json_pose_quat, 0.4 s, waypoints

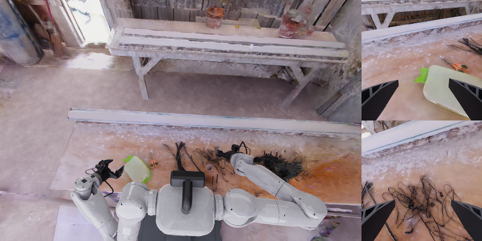R 357 -248 139, 55 17 -81, -8 -96 -26, 89. L 251 408 149, 74 -33 -59, -40 -92 2, 90. Camera -130 31 1290, 53 1 -85, 5 -100 2
{"right": {"position": [0.357, -0.248, 0.139], "rotation": [0.112, -0.950, 0.075, -0.283], "gripper": 0.089}, "left": {"position": [0.251, 0.408, 0.149], "rotation": [0.102, 0.874, -0.175, 0.442], "gripper": 0.090}}

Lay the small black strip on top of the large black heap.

{"right": {"position": [0.239, -0.200, 0.063], "rotation": [0.037, -0.993, 0.094, -0.069]}}
